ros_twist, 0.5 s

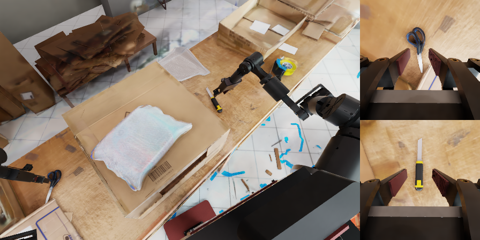R 603 -444 125, 34 -3 -94, -8 -100 0, 60. L 557 649 109, 9 -7 -99, -60 -80 0, 44. Camera 28 137 1110, 45 -23 -86, -46 -89 0

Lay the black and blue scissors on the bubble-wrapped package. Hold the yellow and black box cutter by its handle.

right_twist: {linear: {x: -0.009, y: -0.001, z: -0.049}, angular: {x: 0.00, y: 0.00, z: -0.02}}
right_gripper: {position: 0.062}
left_twist: {linear: {x: 0.000, y: 0.004, z: -0.050}, angular: {x: 0.05, y: 0.06, z: -0.03}}
left_gripper: {position: 0.046}
